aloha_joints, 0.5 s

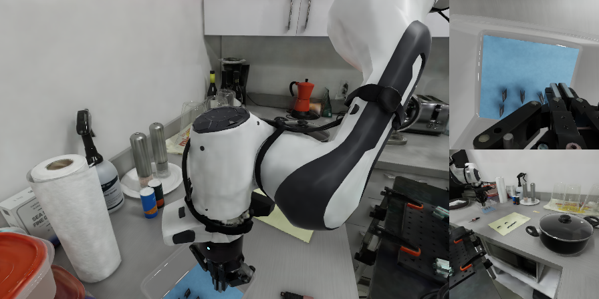R joints 24 40 23 -110 -27 144 -33, 420 455 68, 1 0 -100, -99 -14 -1, 6. Camera 259 645 495, 56 -69 -47, -77 -63 1
[0.419, 0.695, 0.406, -1.916, -0.477, 2.511, -0.577, 0.06]

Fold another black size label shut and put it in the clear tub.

[0.442, 0.765, 0.383, -1.862, -0.495, 2.527, -0.568, 0.00]
